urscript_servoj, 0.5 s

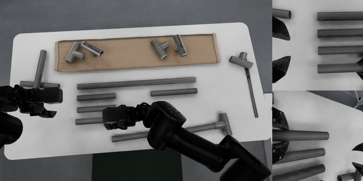R joints -39 -16 64 -94 -4 45 45, 370 150 29, -4 65 -76, 100 5 0, 27. L joints -35 64 -44 -105 -13 34 -79, 425 355 84, 1 -13 -99, -100 -7 0, 38. Camera 318 39 842, 22 -3 -97, -2 -100 3
servoj([-0.6873, -0.2764, 1.1223, -1.6465, -0.0767, 0.7863, 0.7916]) # right
rq_move(183) # right
servoj([-0.6099, 1.1185, -0.7646, -1.8240, -0.2192, 0.5931, -1.3769]) # left
rq_move(152) # left

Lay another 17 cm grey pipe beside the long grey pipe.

servoj([-0.6952, -0.2781, 1.1453, -1.6104, -0.0891, 0.7540, 0.7718]) # right
rq_move(150) # right
servoj([-0.6108, 1.1207, -0.7658, -1.8237, -0.2136, 0.5930, -1.3737]) # left
rq_move(150) # left
